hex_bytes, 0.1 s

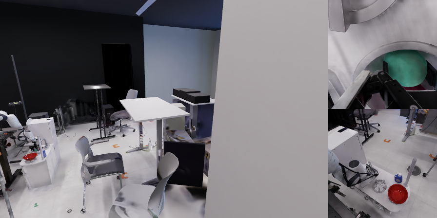R -1960 1287 2266, 10 99 10, -99 11 -10, 55. Camera 1276, 0 26 96, 100 0 0

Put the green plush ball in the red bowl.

7F97F375C800800800D27
